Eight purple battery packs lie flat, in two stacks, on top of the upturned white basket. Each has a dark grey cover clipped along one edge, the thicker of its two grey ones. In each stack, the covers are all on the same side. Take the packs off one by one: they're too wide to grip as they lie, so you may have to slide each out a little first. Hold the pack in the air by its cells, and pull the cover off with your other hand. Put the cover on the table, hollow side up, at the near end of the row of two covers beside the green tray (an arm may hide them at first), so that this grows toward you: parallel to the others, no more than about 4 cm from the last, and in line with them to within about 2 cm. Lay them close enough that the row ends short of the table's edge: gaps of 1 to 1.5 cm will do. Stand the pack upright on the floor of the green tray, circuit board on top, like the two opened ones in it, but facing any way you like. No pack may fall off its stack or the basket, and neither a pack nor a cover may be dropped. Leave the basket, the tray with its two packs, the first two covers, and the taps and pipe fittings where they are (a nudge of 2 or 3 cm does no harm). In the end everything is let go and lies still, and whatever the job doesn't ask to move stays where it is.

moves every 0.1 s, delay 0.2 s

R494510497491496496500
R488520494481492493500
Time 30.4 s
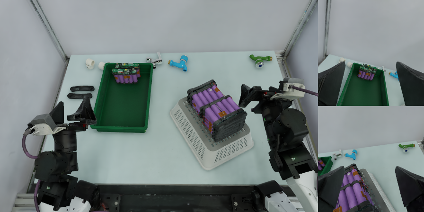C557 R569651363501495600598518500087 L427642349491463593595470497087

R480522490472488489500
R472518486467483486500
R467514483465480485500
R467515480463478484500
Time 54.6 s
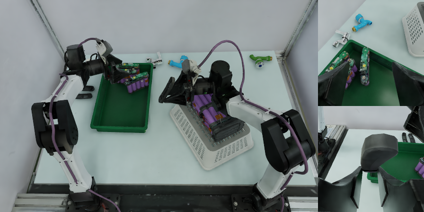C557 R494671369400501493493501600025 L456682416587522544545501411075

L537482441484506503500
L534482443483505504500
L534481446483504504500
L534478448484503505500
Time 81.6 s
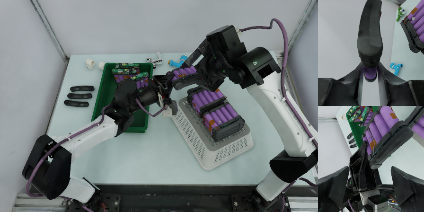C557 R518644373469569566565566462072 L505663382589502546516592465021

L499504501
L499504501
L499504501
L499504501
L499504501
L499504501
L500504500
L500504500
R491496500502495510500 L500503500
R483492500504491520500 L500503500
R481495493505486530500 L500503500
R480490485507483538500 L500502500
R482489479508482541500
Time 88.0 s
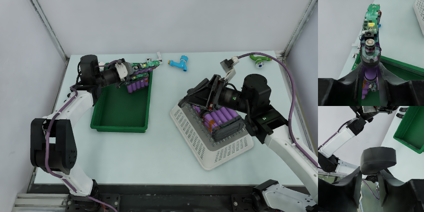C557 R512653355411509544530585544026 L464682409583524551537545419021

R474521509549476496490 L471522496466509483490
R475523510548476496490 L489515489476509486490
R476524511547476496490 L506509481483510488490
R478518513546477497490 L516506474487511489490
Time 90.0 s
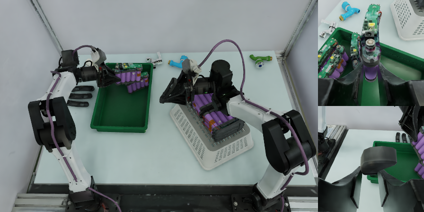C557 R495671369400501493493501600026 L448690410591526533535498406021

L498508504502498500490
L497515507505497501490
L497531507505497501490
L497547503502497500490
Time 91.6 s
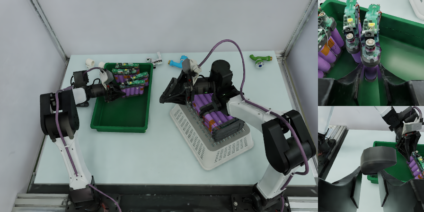C557 R495670369400500493493501600026 L448721413590524535536502407021

L497517490494498501514
L498516490494497501510
L498516490494497501510
L496518492493496502500
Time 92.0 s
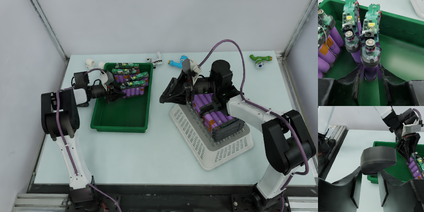C557 R495670369400500493493501600026 L449721413591522534534503406026

L491511485489496502500
L487502479485496502500
L486478477485496502500
L483452479487496502500
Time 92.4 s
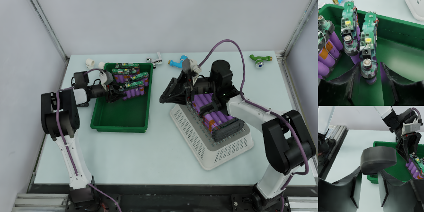C557 R495670369400500493493501600026 L449720412592520533533502406031

L490427483492496502540
L499415484496498502540
L518425475496499501537
L533440469494499500510
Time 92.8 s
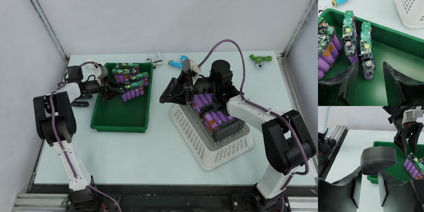C557 R495670369400500493493501600026 L447706409592522532534497406055

L545453462490500499506
L552461459488500498500
L550464461488498498500
L546466465488496499500
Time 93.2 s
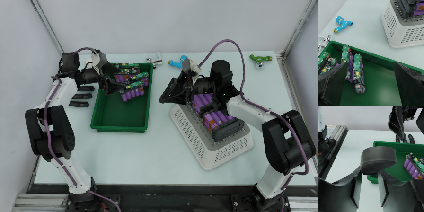C557 R495670369400500493493501600026 L457681400594518529529501404078

L545465469489494499500
L545463472489492499500
L545465472489493498500
L545465473489493497500
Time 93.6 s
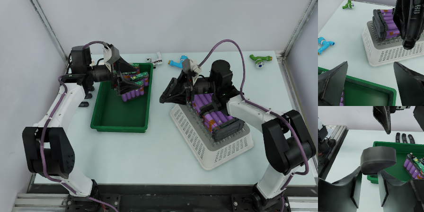C557 R495670369400500493493501600026 L474664386597514520520497402078

L538471480490493498500
L532474487492492498500
L524486502496489499500
L520495513499488500500
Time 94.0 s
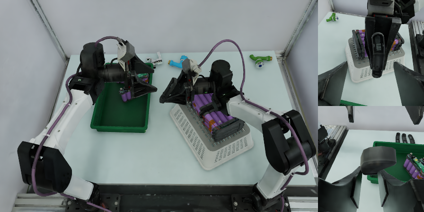C557 R495670369400500493493501600026 L490651373599511512513491401078

L518504518500487500500
L519510521500487500500
L520516521499488501500
L521523521497489501500
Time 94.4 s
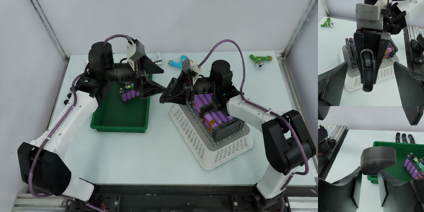C557 R495670369400500493493501600026 L497647370599509511511491401078

L515529515493492503500
L509531508490496504500
L503528508491495504500
L500525509492494504500
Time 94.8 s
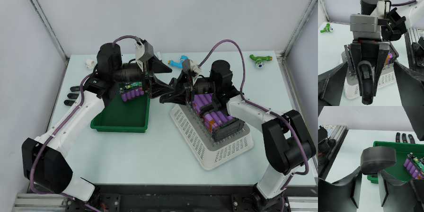C557 R495671369400500493493501600026 L503647369599508509510493401078

L500525510492493504500
L500525511492493504500
L500525511492492504500
L500525511492492504500
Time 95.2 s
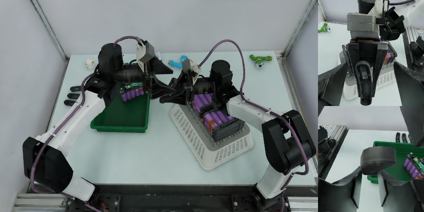C557 R495671369400500493493501600026 L504648369599508507508493401078

L500523512492492503500
L500515512495493503500
L500507510498494502500
L499500506500496501500
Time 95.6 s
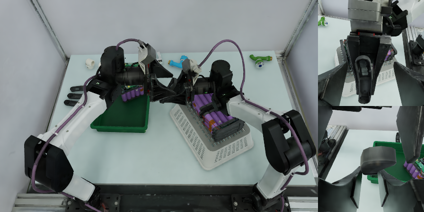C557 R495671369400500493493501600026 L504654370599511510511486402078

L499497503
L499496501
L500495500
L500495499
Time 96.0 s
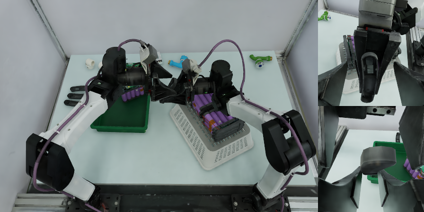C557 R495671369400500493493501600026 L504655372598513513515485402078

L500496499
L500495499
L500496499
L500496499
L500496499
L500496499
L500496499
L500496499
L500496499
L500496499
L500496499
L500496499
L500497499
hold
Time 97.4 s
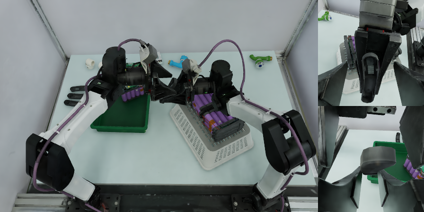C557 R495671369400500493493501600026 L504655372598513514515485402078

hold
hold
hold
L500500499500500500460
L500500500500500500460
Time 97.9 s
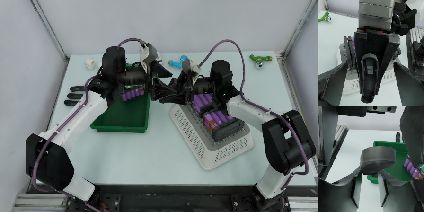C557 R495671369400500493493501600026 L504654372598512513515486402078

L500500500500500500460
L500500499500500500460
L500500500500500500463
L500500499500500500475
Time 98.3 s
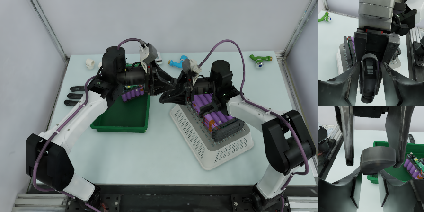C557 R495671369400500492492501600026 L504654372598512513515486402031

L500500499500500500475
L500500499500500500475
R500500501500501500517
R500500501499501500517
R500500501499501500517
hold
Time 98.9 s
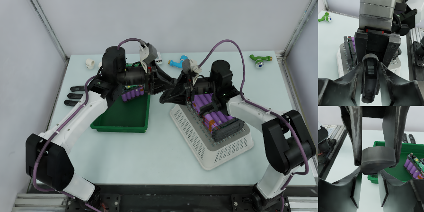C557 R495671369400500492492501600033 L504654372598512513515486402025

hold
hold
hold
R514503499498500498500 L486505497498501502490
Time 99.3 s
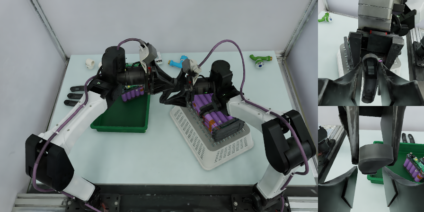C557 R495671369400501493493501600042 L504654372598512513515486402025

R528506500496501497500 L472507493497502504490
R549510494489514488500 L449520496498500512490
R566508489484526480500 L431532502501497520490
R570493480486535475500 L421540510504495526490
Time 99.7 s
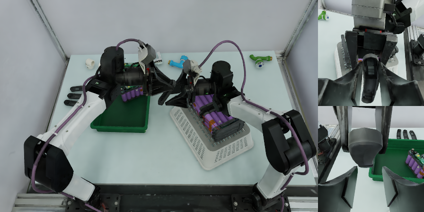C557 R499675370400504497497509600042 L499654370598515512514484402025

R569486477489539473500 L419542512507495529490
R568494477487542471488 L419544515508495530490
R569501481485543471488 L419550520507494532490
R572502483485545471491 L417553524507493533490
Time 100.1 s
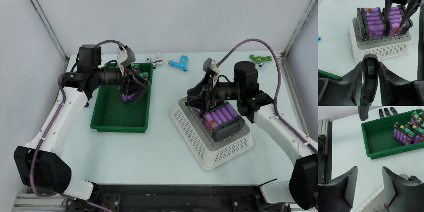C557 R516668364406521526529514595041 L478659374592532521524495403025

R574499483487545471500 L416552526507493534490
R573497481489544473500 L414548527508492534490
R571495479489542475500 L413544528509492533490
R554493482492533481500 L412544528508493533490
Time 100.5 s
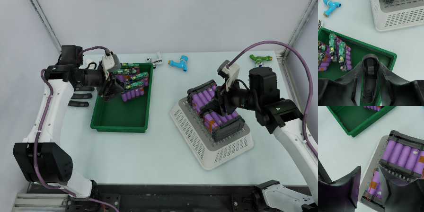C557 R537667359437550559572510569031 L452671382576555535533514407025

R538489485495524487500 L411544528507493533490
R521490490498514493500 L415553523502498532490
R512490494500508497500 L419560519498502531490
R506489497502504499500 L428572513490511529490
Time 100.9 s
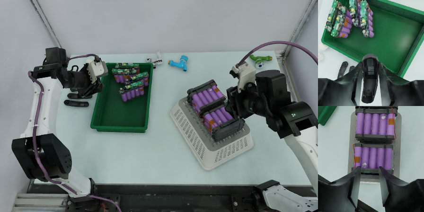C557 R549666355462563568588502547031 L432679389557568545535530411025

R502487498503501500500 L435579508483517526490
R500485499504500501500 L444582505478522523490
R498485499504499501500 L449581501475525520490
R498486500504499502500 L462572498478520514490
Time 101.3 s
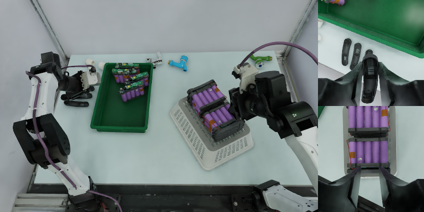C557 R552667354468566568590501543031 L413697394542583536521530407025

R498491499503499501500 L473565496480514508490
R499496500 L484554491483507502490
L490545491486504500490
L492531490489502499490
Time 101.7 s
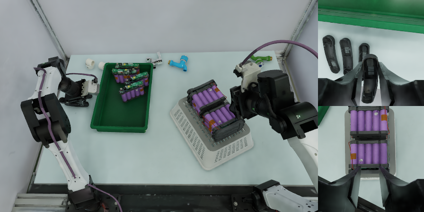C557 R552664354467563570590500543031 L403718399535593515502515401025

L493521489491501500490
L492513489493501500490
L493510489494500500490
L493510488494500500490
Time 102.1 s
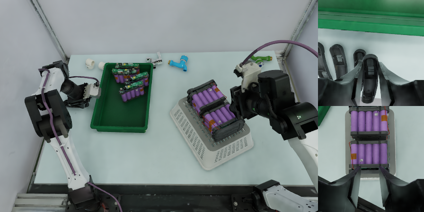C557 R552663354466563570590500543031 L403725399536593509500509400025

L493510488494500500490
L494510489494500500490
L496509491495501500490
L499505494497501500490
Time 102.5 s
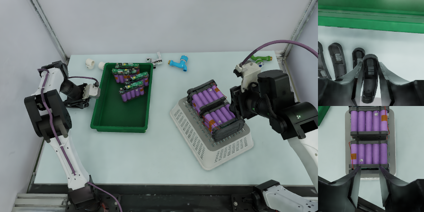C557 R551663354467563570590500543031 L402725398536593507500508400025

L500501498
L501498500
L501498501
L501498501
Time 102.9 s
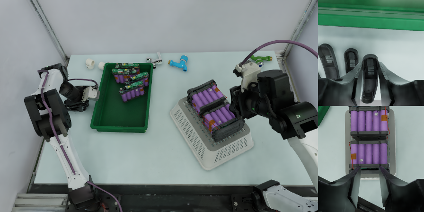C557 R551664354467563570590500543031 L401728396536593503499504400025

L501498501
L501498501
L501498501
L501498501
L501498501
L500498501
L500498501
L500498501
L501498501
L500498501
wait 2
L504503499499500500490
L507507497497501499490
L507511497496501499490
L505515496496501498490
L505519496495501498490
L505523496494501498490
L505522496494501498490
L505520496494500498490
L504516497496500499490
L504513498496500499490
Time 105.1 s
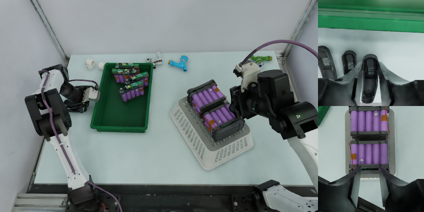C557 R551664354467563570590500543031 L401730395536593501499502400025

L504512498497501499514
L504512498497501499511
L504511498497500499511
L503508499
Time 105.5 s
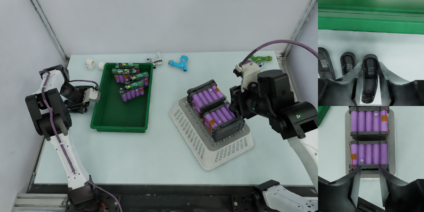C557 R551663354466563570590500543031 L401731395536593500499501400030

L502505499
hold
L500494499
L500489497502499500500
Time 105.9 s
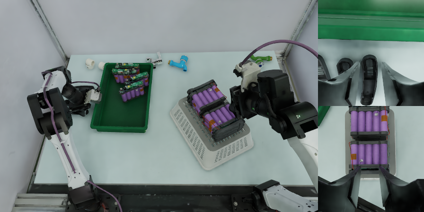C557 R551663354466563570590500543031 L402734395537593498498498400036

L500480495503499501500
L500472493504499501500
L502458491503498500500
L504447491502497499500
L515432493504485493531
L525419499509473488531
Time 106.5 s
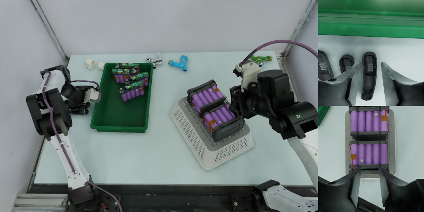C557 R551663354466563570590500543031 L402730394537593499499500400036

L536410500513462483523
L544405501517456479500
L552411496515454475500
L555419495513453471500
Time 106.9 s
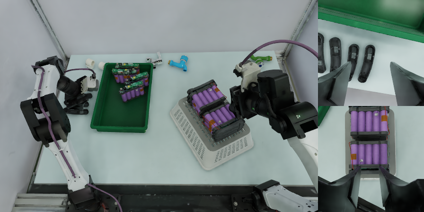C557 R551663354466563570590500543031 L407710394540590515521507403067

L563429493507457465500
L570436490503460460500
L579447488496469455500
L585457485492476451500
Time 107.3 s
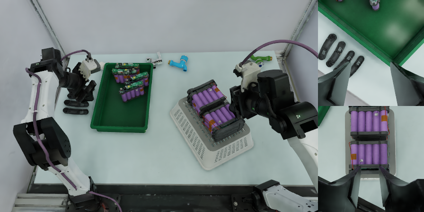C557 R551663354466563570590500543031 L422687390546577543561508421067

L587466486489485449500
L586472486488490447500
L585469488489494447500
L584463489492495446500
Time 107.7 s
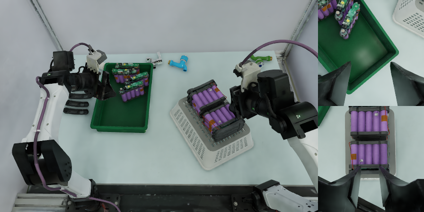C557 R551663354466563570590500543031 L447678384563560549574473438067

L583455486494496445500
L580449483496496443500
L576450479493497442500
L577455473489498440500
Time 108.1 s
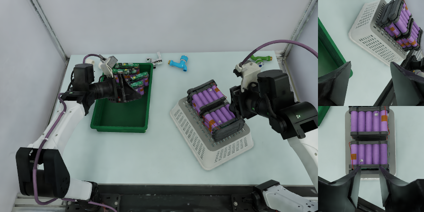C557 R551663354466563570590500543031 L471678378581536546557433452067

L572477470480501443500
L567497470470503447500
L561516482466504456500
L555529491464504466500
